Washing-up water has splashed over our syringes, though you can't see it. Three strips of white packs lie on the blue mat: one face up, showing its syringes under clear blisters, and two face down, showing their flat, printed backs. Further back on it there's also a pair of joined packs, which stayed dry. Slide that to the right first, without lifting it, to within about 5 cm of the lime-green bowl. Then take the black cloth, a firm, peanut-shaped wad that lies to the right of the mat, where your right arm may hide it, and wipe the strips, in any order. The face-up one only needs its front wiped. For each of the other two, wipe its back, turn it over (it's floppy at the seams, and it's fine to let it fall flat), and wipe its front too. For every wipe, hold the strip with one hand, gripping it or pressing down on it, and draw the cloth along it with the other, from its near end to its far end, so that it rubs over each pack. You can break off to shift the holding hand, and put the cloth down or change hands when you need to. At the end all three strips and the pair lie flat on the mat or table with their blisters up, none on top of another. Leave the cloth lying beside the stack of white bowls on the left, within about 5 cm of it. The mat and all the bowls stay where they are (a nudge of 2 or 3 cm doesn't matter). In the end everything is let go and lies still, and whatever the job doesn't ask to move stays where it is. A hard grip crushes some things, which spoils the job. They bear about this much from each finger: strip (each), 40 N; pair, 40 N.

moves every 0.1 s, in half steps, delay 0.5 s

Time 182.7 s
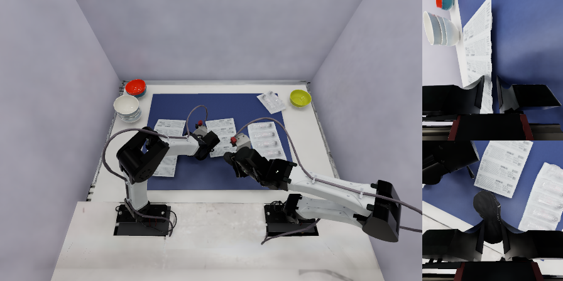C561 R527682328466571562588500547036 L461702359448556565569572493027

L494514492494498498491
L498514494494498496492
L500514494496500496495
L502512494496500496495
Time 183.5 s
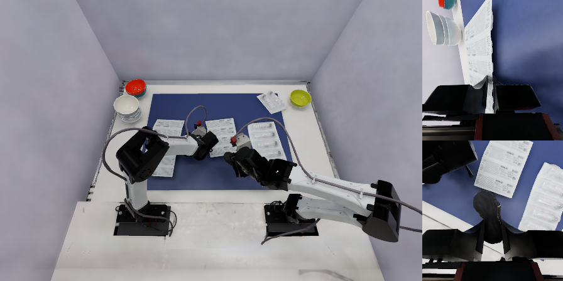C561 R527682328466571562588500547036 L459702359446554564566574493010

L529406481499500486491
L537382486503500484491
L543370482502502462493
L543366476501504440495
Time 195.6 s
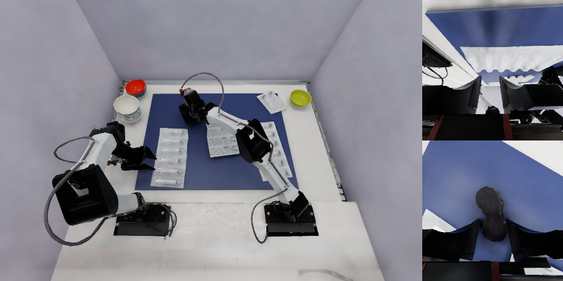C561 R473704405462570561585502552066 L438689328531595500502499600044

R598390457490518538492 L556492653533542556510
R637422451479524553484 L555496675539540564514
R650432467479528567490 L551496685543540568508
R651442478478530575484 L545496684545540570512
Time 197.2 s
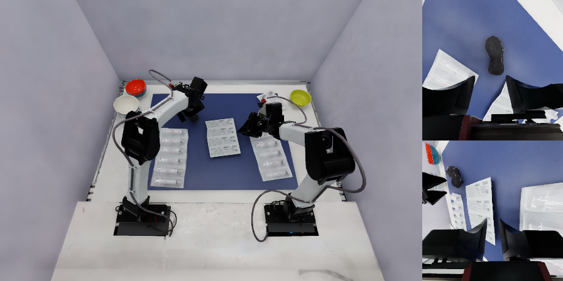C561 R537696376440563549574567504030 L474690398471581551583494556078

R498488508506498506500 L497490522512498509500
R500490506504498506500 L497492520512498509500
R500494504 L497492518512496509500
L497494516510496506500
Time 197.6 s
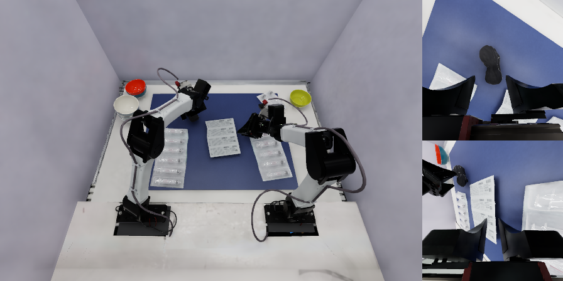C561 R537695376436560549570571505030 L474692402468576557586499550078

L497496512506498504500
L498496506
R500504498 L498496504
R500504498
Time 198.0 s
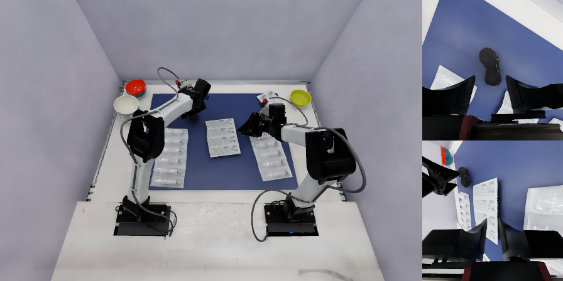C561 R536693377434557550568573508030 L474691403467574559586499550078

R500504498
R500504500
R502504500 L498504496
R500504498 L498502496
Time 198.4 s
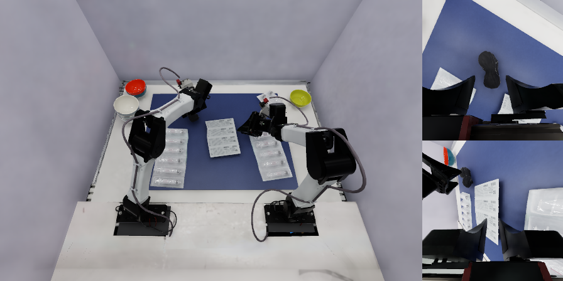C561 R536693377434556550568573508030 L474691404465572560586499551078

L498502498
L498504498
L498502496
L498502498
R498510500 L498510498498498500500
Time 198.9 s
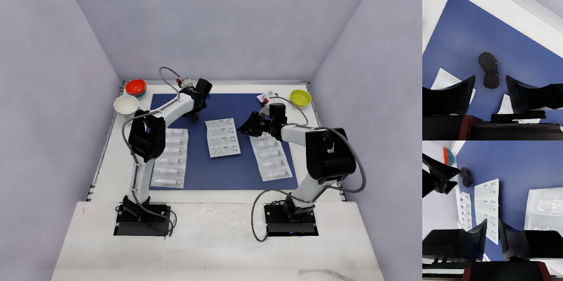C561 R536693377434556550568573508030 L474690405465571561586499551078

R494518500 L500518500
R486536499 L500540504498492500500
R478548501 L500560508498488500500
R470548502 L499566510500488500492
R462538504 L499558510504490498492
R465522510508502498500 L499532512508492496488
R471514515510502499500 L498516510508494496494
R484514509504502496500 L496512506506494498500
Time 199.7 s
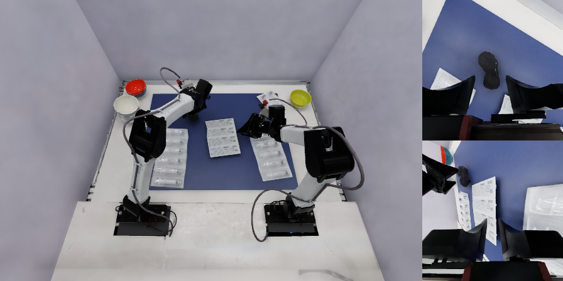C561 R536698376434557548568574506030 L474694405464572559586501552078

R492514506 L494512500504494500500
R498514500498504496492 L494514498502494500492
R498514500498502496492 L492514496502494502492
R498514500498502496484 L492514496500494502484
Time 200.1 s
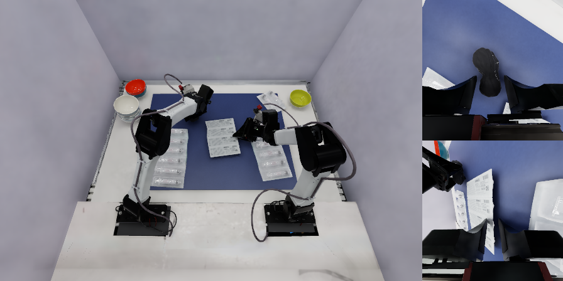C561 R530703375433556548567574508030 L474701406463573558585500553065

R500514498498502494486 L492514496500496502484
R502514498498502494487 L494510498500498500484
R502514498498502494490 L498506498500498500484
R502512498498502494491 L500502496500500500484
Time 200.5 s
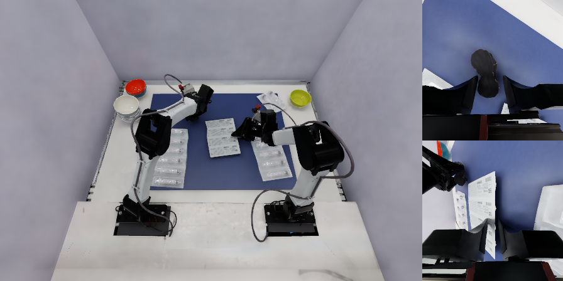C561 R529703376432555549567574509023 L475701406463572559584499554057

R504512498498502494491 L500500496498500500484
R504512498498502494495 L498500496498500502484
R504512498498502496495 L498500496498500500492
R506512498498502496495 L498500496498502500492
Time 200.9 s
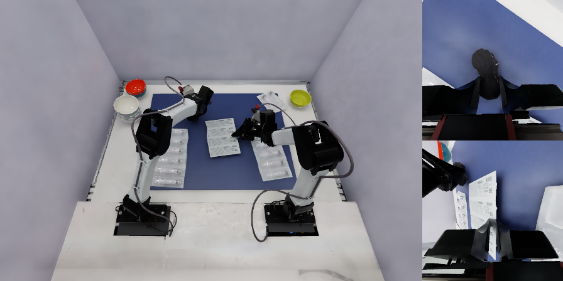C561 R529703376432555549566574509012 L474702406462571559583499555038

R506500494 L498488496498500500492
R508488492498502494490 L498476496
R511454485498502492490 L500442496
R515422479501502490490 L498410496
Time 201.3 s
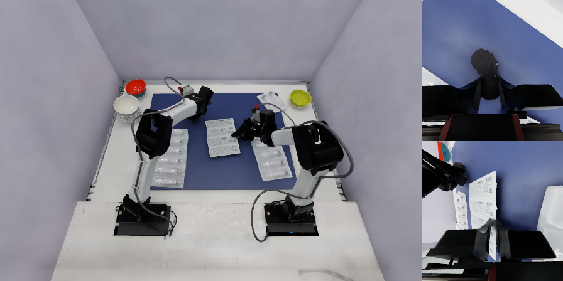C561 R528703376432555550566574509012 L474703406462571559583499555036

R517386471501502482490 L486384493500514500490
R518362467505500476490 L478366495506526496490
R514352459507506442493 L439380479506562496490
R515350449510512412495 L409398471506596494490
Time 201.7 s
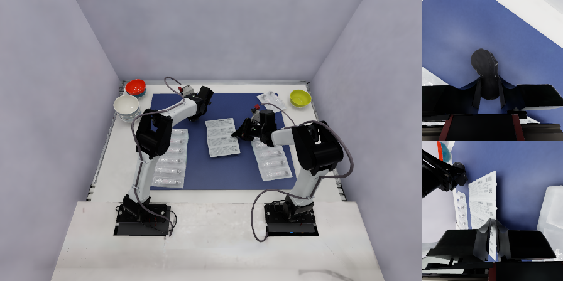C561 R528703376433556550567574508012 L474702406461572558583500556036

R519384445508520388500 L397420477510616491490
R533418444504528378500 L410426499517628489490
R514468461500530372500 L471434527525604487490
R483500479501530370500 L520442535524578491490
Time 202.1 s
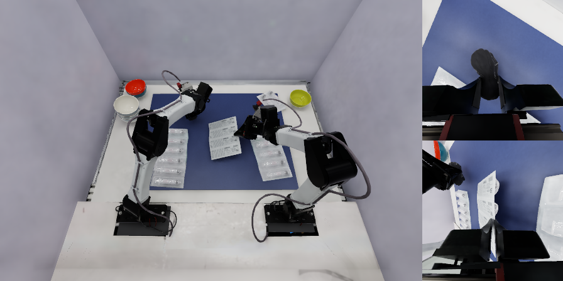C561 R530688371443564551577564506003 L469693401464574557587505549036

R448536493502524386500 L554448535524554491490
R444564491503524400500 L557452529520538491490
R458592490498524428514 L541454524518526491490
R465614488492526452514 L533456524518518493490
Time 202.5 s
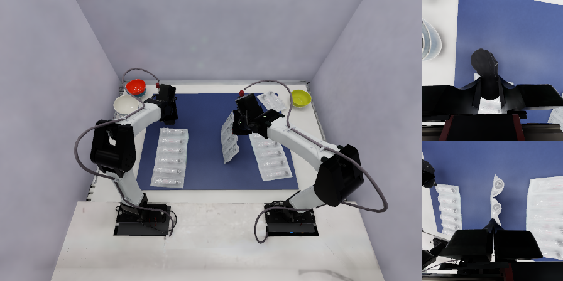C561 R525674364480581555598519508000 L446690392488579560599504515036

R483630485485524473522 L527458519516514493490
R480600493494520494511 L519462515514508495490
R458518502504520530510 L511472511510504497490
R429462508511522561500 L504484506
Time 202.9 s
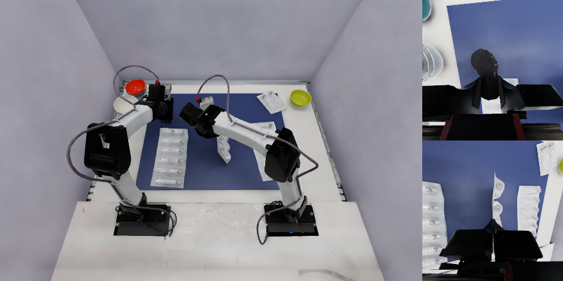C561 R503678364527572564592461505002 L447688394503577564600502493036

R462430498500560584511 L519498481
R503408482487596601509 L538504456498500500490
R551412477474628615509 L579506412
R599424479466646616500 L604506379498500498490
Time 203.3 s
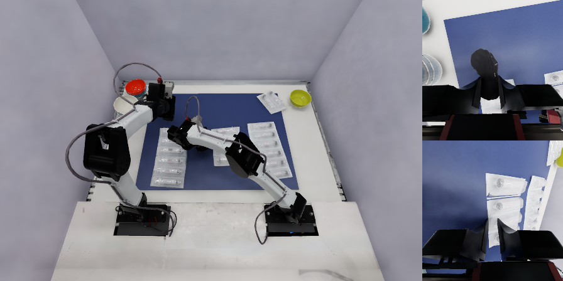C561 R503703361547570554581442505024 L451683396510572569599500486036

R611446482462650616505 L615506364
R593464485464650618500 L613508361500492500490
R561470491470640615505 L605510365500486500490
R544468500474632611500 L597518365498482504490
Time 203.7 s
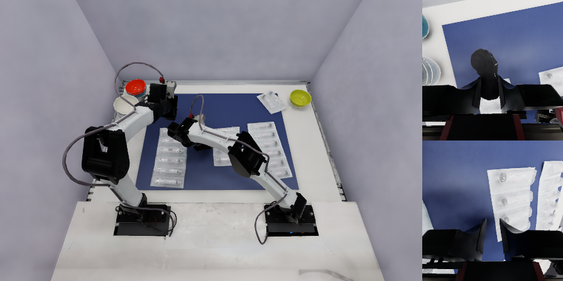C561 R505700359539583540592466482036 L457682391514571569598499481035

R513458511485606595500 L589524362496480506490
R493450518492582580500 L585526364496478508490
R469446526501550560500 L579526366498476508490
R457446524506530544500 L581522372499476510490
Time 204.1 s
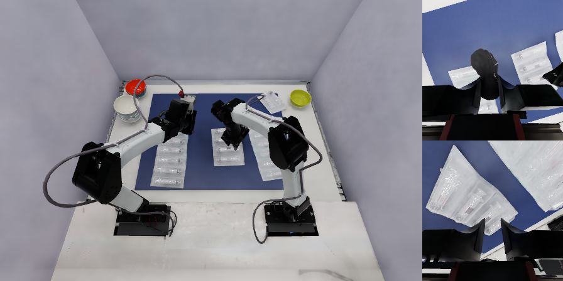C561 R534699353518598500564489424041 L482680368523569569596497471035

R459448522508520534500 L587530406501476510490
R467450518507516528500 L587540436503476512490
R471450515507514524500 L563550479503474512490
R475450515507514524500 L544554506505476514490
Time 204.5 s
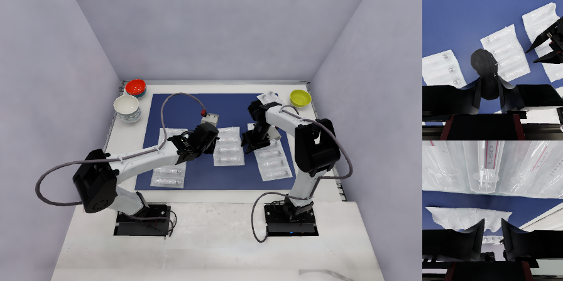C561 R542700351487599490527494404043 L503680343527569567594495467035

R475454513507512522500 L511538519507478512490
R480466507503508518500 L493524522509482512490
R488484503499504512500 L479514519509484512490
R494498500498502506500 L479512519507486512490
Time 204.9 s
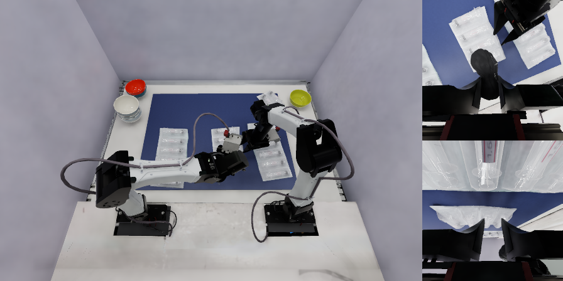C561 R540700353482598491525495403043 L522682327529570565594493466035

L479512517507488512490
R500504500 L479514515507488512490
R502504500 L479516513505490512490
R502506498 L481512511505492510490
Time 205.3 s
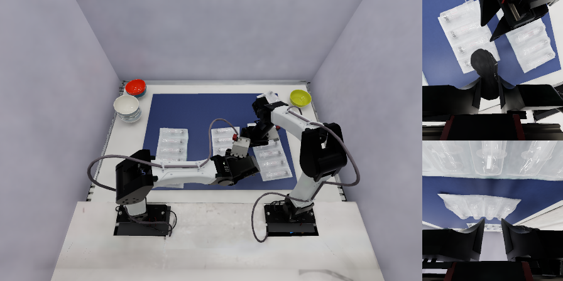C561 R537694354473596496520501402043 L528687327525570567595493471035

R502506500 L488506507504496506490
R502506500 L494498506
R502506498 L500496502
R502504498
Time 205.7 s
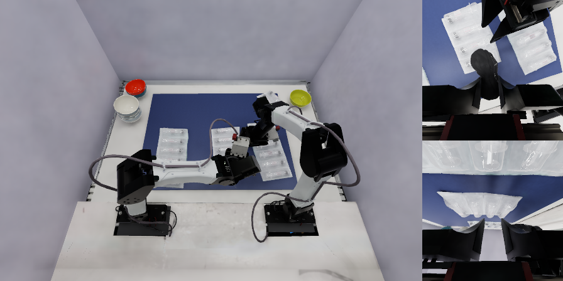C561 R536693354471596496519501402043 L527687328521570569596496474035

R502504498
R502506498
R502514498498502498500 L500500500
R502520498498506498500 L500504502498504500490
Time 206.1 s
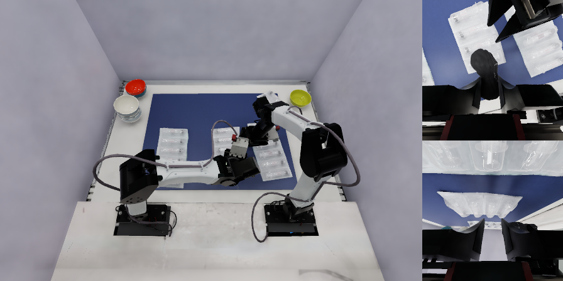C561 R536693354471596496519501402043 L525688329517569570597500476035

R502542496498514498500 L496512502500508500490
R500558498498522500500 L494520502500512500490
R498566502500522500500 L490530501498516500490
R496562510504516500500 L484534501498520500490
R495554516504510498500 L488528501496520496490
R499552512502506496500 L494522500496520494490
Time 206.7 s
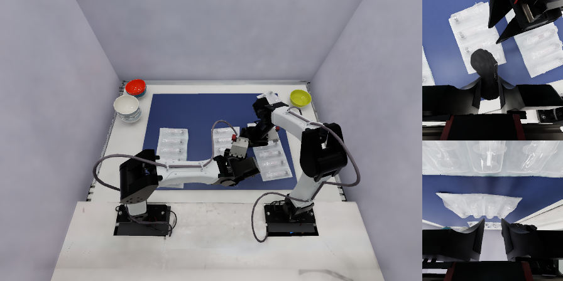C561 R537695353472596495518501402043 L525688329518569570597500476035

R508548496496506492500 L502518494494516494490
R515542489493504490500 L504520490494514496490
R514530491495504490500 L502516494494510496490
R514528491495504490500 L498516500492510498490
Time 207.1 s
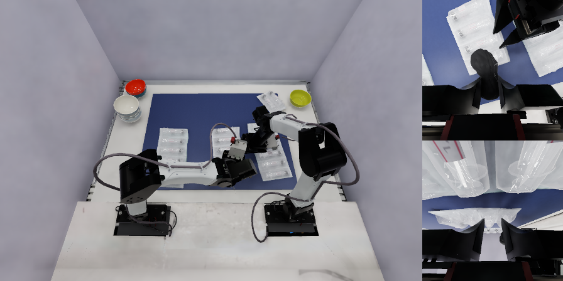C561 R537704352471596496510499401043 L522694330518569570596504472035

R513528489495502490500 L492516534490508499490
R513528489495502490500 L489518566488508499490
R513528489495502490500 L486516589486508501490
R513528489495502490500 L487518595486510503490
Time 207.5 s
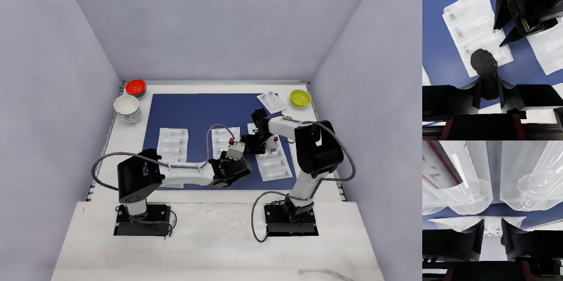C561 R537708353471596497509499400043 L521697330521569569594504467035

R512528491495502490500 L495520592486512505490
R512528491495502490500 L502520586486516505490
R512528491495504490500 L502520586486516503490
R512528491495504490500 L498520588486516503490
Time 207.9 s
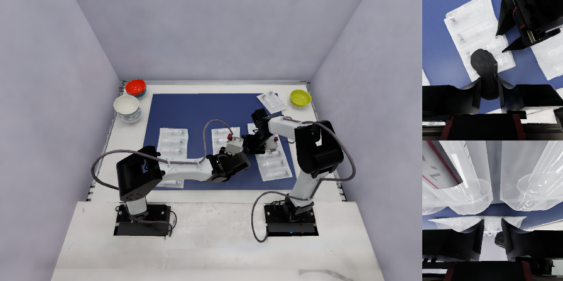C561 R537708353471596497509499400043 L520697337522570568595502468035

R512528491495502490500 L496520588488516503490
R514528491495504490500 L496520586490516503490
R514528491495504490500 L496520584492516502490
R512528491495502490500 L496522584492516502490
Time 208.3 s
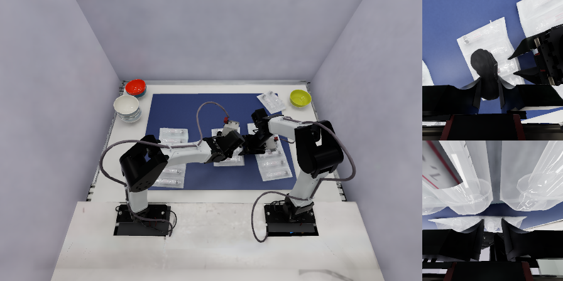C561 R537708353471596497509499400043 L518697357519573566596501470035

R513528489495502490500 L496522586492516502490
R512528491495502490500 L496522588492516500490
R512528491495502490500 L496522574494514500490
R512528491495502490500 L497520558494514500490
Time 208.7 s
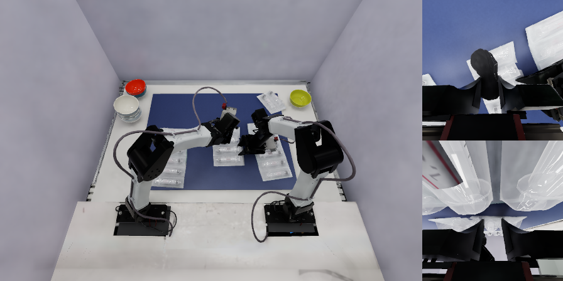C561 R537708353471596497509499400043 L516697374519573565596501470035

R510522495496502492500 L503494528494514500490
R506514498498502494500 L510466508496514498490
R500488506500502498500 L503430480498514496490
R491462514502502500500 L494404464500512492490
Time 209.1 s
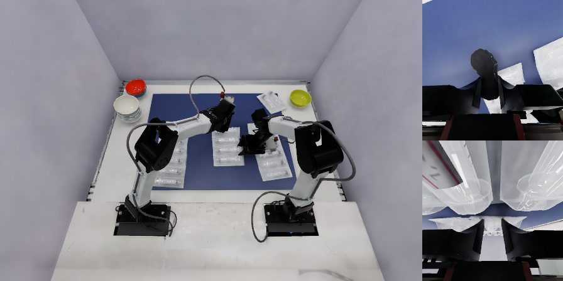C561 R537708353471596497509499400043 L515697388520573565595501470035

R493424514 L520406421502518492490
R493386514 L550408386502524490490
R536376502 L593438352502532490490
R577382482506498500500 L622472334498536494490
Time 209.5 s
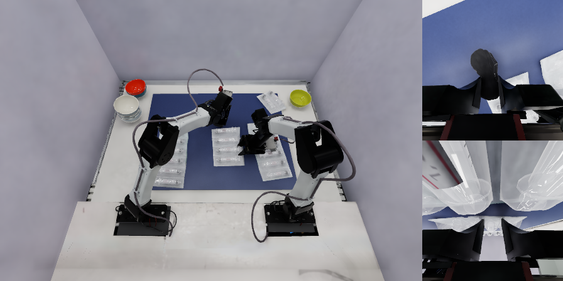C561 R537708353471596497509499400043 L513696394519574564595502469035

R633418453502496500500 L625498330496534496490
R665450438498490500500 L616502338496530496490
R676480421494484500500 L608498345498526496490
R673496409492478500500 L606494349498526496490
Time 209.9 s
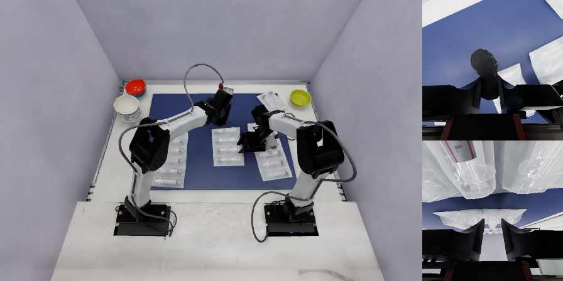C561 R536699355471596498508500400043 L517683383525573564593501462035

R644508415496474502500 L610494349498526496490
R622516426500472502500 L618492352498526496490
R583520442500472500500 L615508362496524496490
R560520455500474500500 L605524367496522500490
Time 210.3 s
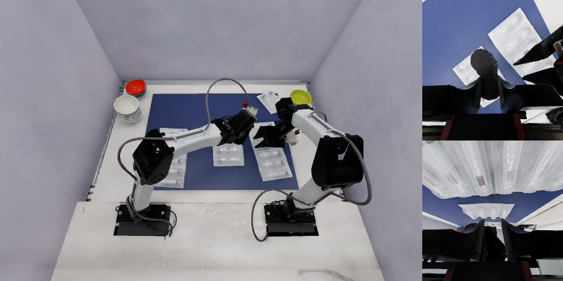C561 R561689351471596502502503400043 L538684356537573557583501445035

R530516467498478500500 L582542388496518502490
R511512475496484502500 L567550409496516502490
R503506482496488500500 L539538446496510500490
R501504488496492500500 L521520477
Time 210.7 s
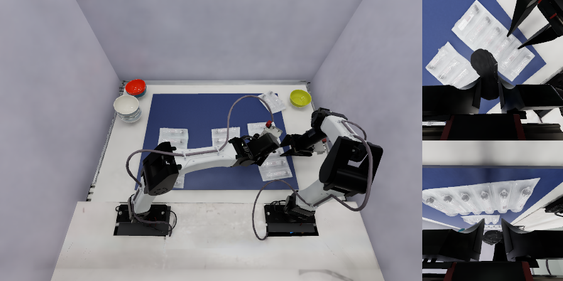C561 R584692342470595501505502400043 L556681332547572551574500432035

R501504488496494500500 L512502495
R501504490494496500500 L510492501
R501502490 L512492501
R498502492 L510494499
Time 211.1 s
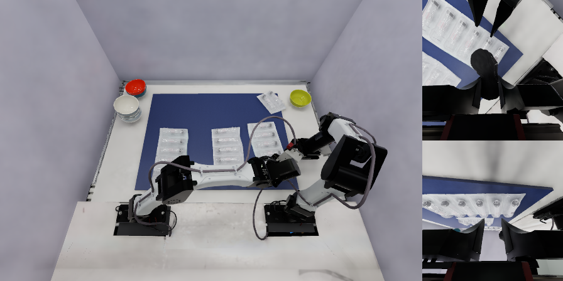C561 R588693340470595499512503401043 L568688315550574546567501425035

R498498494 L510494499
R498498496 L508496498
L508496498
L508498498
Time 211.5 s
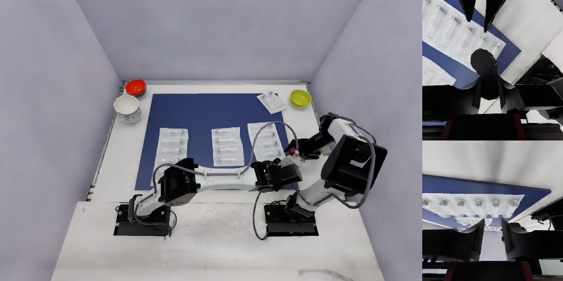C561 R588694339470595498515502401043 L568689314550574545566501425035

L506498498
L504500498
hold
hold
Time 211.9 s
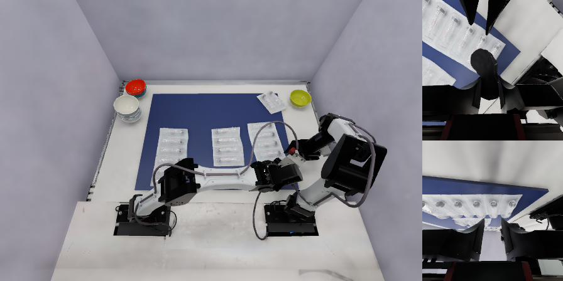C561 R588694338470595496515501401043 L568689314550573546567501425035

hold
hold
hold
R500506502 L498504500
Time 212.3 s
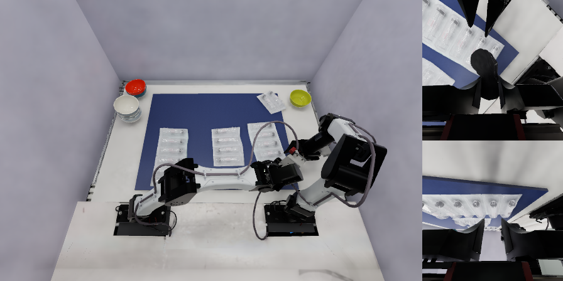C561 R588694338470595496515500401043 L569688314552573545566499425035

R500514502 L498508500
R500536502 L498516500
R500556502 L498526500
R502568504 L496538498500500504490
R504570508 L492550498500500506490
R509562512506500496500 L486562497498500510490
R511558515506500494500 L482568495497500512490
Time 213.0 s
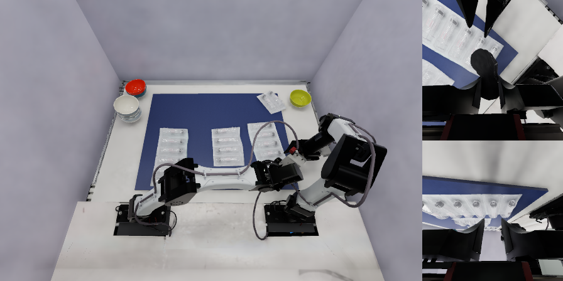C561 R588694338470595496515500401043 L569688314552573545566499425035

R515550511504500490500 L480566495497500514490
R518548501501498488500 L480562495497500512490
R516532501501498490500 L482550505498500510490
R514522503501500490500 L481540513498500510490
